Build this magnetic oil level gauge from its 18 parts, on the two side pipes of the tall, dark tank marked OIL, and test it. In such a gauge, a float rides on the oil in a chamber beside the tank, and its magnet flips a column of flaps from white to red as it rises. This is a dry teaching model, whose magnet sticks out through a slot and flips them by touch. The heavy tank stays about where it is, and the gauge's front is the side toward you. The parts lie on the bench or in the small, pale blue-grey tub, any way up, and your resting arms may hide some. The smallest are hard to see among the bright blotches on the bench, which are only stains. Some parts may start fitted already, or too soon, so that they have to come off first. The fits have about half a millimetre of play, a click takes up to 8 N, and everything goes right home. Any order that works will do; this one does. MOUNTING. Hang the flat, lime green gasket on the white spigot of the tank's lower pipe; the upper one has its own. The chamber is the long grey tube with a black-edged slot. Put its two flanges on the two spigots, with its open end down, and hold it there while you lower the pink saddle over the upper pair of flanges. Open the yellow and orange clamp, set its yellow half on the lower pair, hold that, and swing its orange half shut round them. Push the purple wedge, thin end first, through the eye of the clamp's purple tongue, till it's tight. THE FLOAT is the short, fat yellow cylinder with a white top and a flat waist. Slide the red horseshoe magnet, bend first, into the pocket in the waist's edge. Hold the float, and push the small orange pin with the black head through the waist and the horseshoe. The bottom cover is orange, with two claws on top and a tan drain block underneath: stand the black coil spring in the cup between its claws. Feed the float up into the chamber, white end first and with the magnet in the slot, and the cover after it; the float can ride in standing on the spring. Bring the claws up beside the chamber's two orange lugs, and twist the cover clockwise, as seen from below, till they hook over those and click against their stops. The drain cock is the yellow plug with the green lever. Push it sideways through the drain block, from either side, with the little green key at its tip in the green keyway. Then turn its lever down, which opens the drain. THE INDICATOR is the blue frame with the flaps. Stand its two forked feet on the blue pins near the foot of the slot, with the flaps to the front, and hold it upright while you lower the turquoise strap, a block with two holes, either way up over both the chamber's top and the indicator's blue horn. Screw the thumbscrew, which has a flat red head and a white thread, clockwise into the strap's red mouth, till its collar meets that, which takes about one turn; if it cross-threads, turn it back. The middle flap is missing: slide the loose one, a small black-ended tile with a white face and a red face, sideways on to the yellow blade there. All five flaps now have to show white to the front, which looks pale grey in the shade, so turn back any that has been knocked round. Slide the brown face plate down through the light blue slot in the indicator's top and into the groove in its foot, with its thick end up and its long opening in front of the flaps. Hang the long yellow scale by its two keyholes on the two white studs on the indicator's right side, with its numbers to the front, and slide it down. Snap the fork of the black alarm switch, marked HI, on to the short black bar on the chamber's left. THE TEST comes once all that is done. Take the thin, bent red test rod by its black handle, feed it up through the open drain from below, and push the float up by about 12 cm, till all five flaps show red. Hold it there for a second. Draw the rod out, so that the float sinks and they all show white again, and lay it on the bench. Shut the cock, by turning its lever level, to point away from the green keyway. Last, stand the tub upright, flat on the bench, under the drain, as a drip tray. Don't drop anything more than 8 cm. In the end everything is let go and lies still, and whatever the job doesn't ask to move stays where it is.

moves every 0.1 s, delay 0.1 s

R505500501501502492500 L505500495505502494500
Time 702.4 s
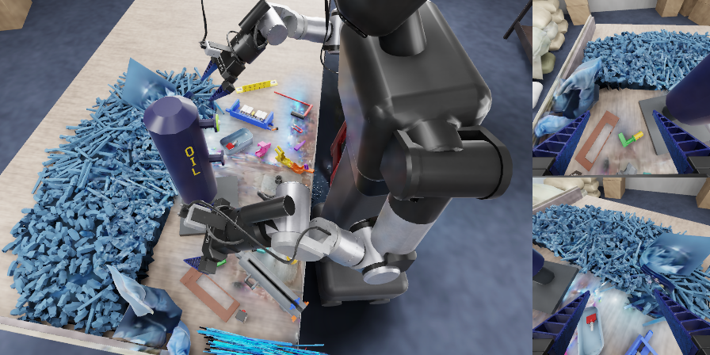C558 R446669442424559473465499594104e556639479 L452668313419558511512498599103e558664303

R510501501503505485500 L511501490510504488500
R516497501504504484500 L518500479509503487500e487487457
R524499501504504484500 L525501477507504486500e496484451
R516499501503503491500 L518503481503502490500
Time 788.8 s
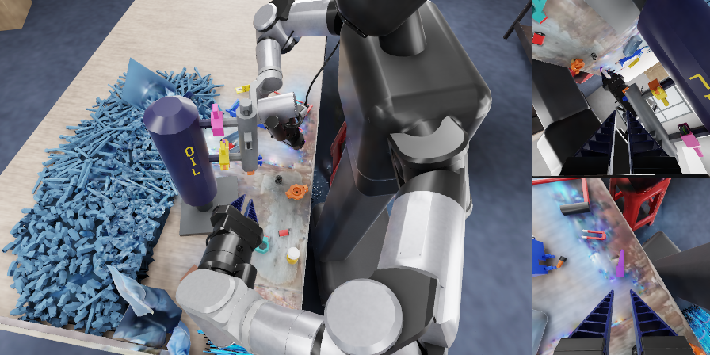C558 R523710416530589535579498439028e504625456 L487657335510544589421449535019e529593256

R500500502
hold
hold
hold
hold
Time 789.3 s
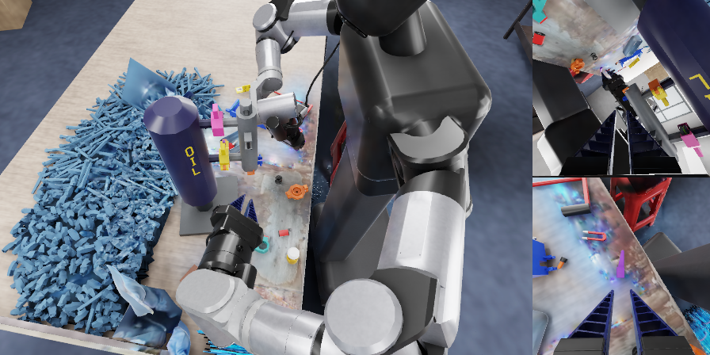C558 R523710416530589536579498439028e504625456 L487657335510544589421449535019e529593256

R501501502501501499500
R502503504502502499500
R503504504503501499500
R504504504503501499500e493494493
R504504503503501500500e492492494
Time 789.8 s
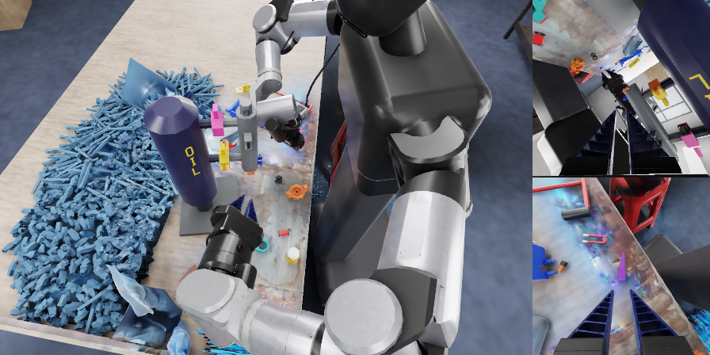C558 R524711417532587537578499437028e503625456 L487657335510544589421449535019e529593256

R501503504 L500501500
R502502501
hold
hold
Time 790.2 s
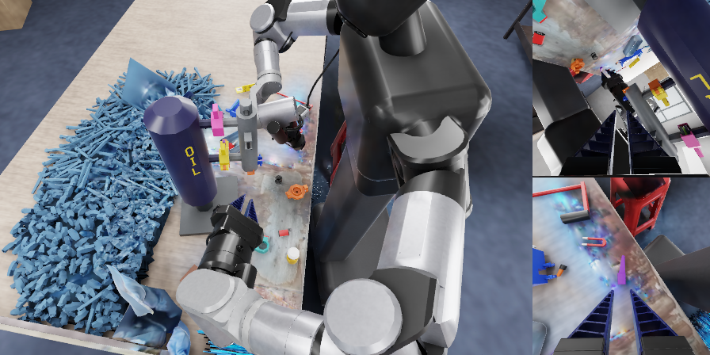C558 R524712418531587539578500437028e502624454 L487657335511544589421449535019e529593256

hold
R503506503
R504511505
R505511507
R503507505499500499500
R503506504
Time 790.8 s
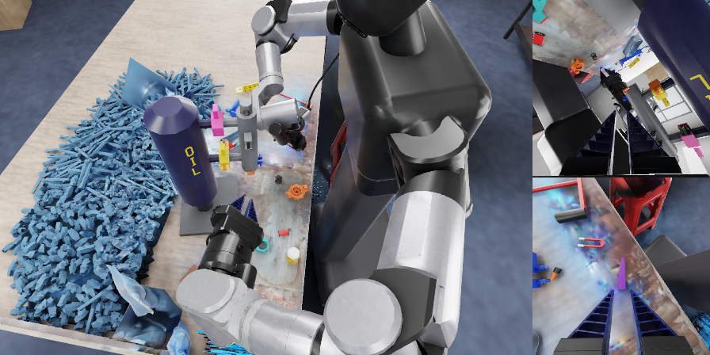C558 R526716420531587539578500437028e503625455 L487658335511544589421449535019e529593256

R502506503
R502506503e498499498
R502505503e498498498
R501504503
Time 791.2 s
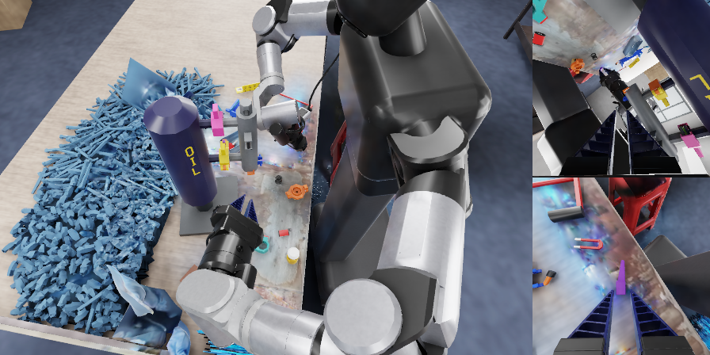C558 R527718421532587538578499437028e504625456 L487658335510544589421449535019e529593256

R501505503
R501504502
R501502501501500500472
R500501500500500500473
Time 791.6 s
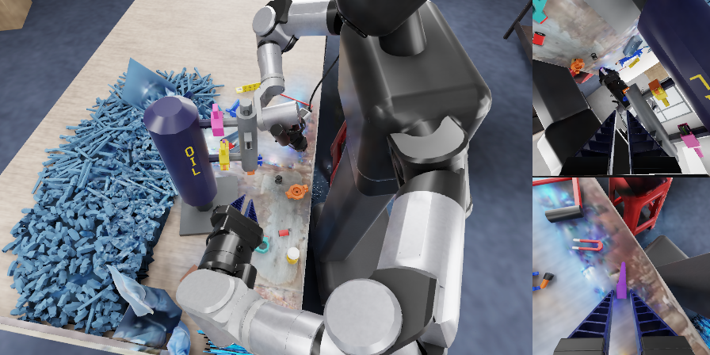C558 R527720422532587538578499437015e504625456 L487658335510544589421449535019e529593256

R500500500500500500486
R500500500500500500486
R500500500500500500486
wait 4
R500490500
R499481499499499500490
R495485494492494500490
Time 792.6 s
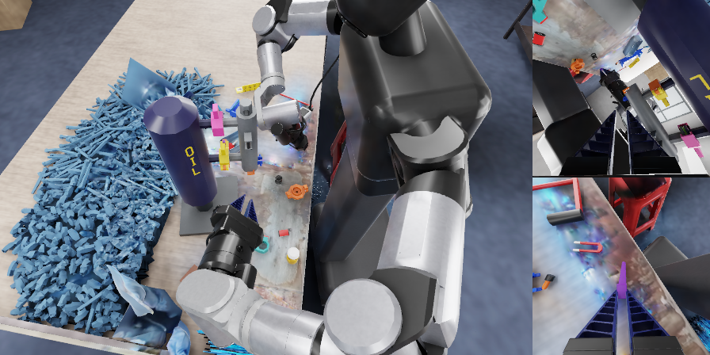C558 R527716422532587538578499437015e504624458 L487658335510544589421449535019e529593256

R492493491486489499490
R488492490485488499490
R484489490486488500490
R480484490486488502490
